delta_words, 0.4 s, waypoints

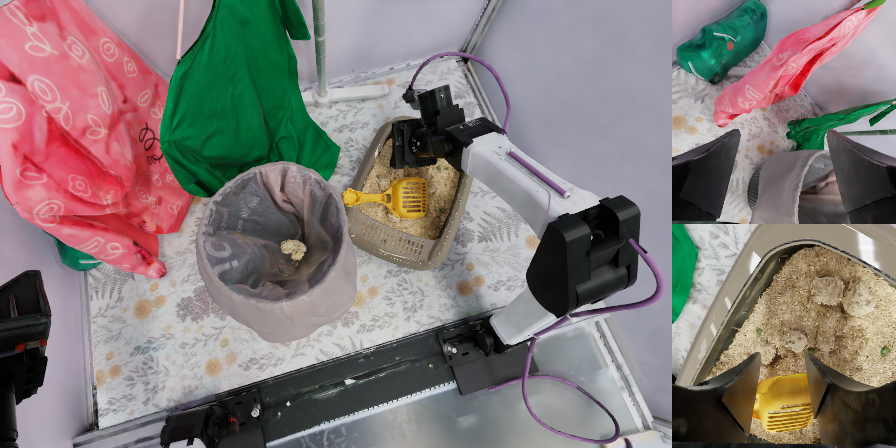R 158 679 352, -26 85 45, 96 18 22, 45. L -349 353 1, -58 30 76, 50 -61 62, 87. Camera 767, 0 96 27, 100 0 0

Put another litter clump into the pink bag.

R right 7 down 63 near 9 cw 1 open 1 L right 0
